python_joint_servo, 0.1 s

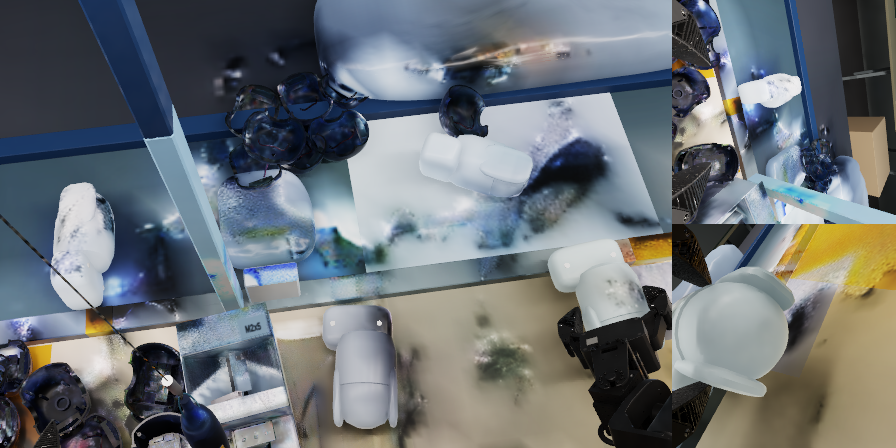R joints -61 -74 100 -111 101 -18 58, 462 -440 87, 69 -38 -62, -2 84 -54, 89. L joints 19 9 28 -154 -14 73 -54, 381 335 233, 79 -21 -57, -26 -96 -1, 92. Camera 195 -4 1014, 43 -6 -90, -14 -99 0
right.servo_j([-1.067, -1.291, 1.745, -1.940, 1.768, -0.312, 1.013])
right.gripper.move(0.089)
left.servo_j([0.337, 0.160, 0.491, -2.688, -0.248, 1.274, -0.948])
left.gripper.move(0.092)

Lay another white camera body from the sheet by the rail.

right.servo_j([-1.057, -1.316, 1.755, -1.967, 1.721, -0.312, 1.075])
right.gripper.move(0.049)
